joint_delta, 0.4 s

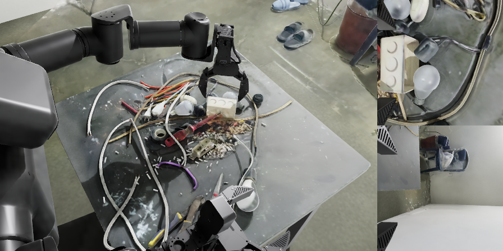R joints 7 -6 -11 -160 -18 73 3, 476 -225 232, 94 16 -29, 16 -99 -2, 108. L joints 98 153 100 -37 176 20 86, 605 240 57, -11 -17 -98, 86 -52 -1, 108. Camera 183 -428 897, 26 57 -78, 92 -40 1

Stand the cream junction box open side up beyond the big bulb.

L537516593524427515514500
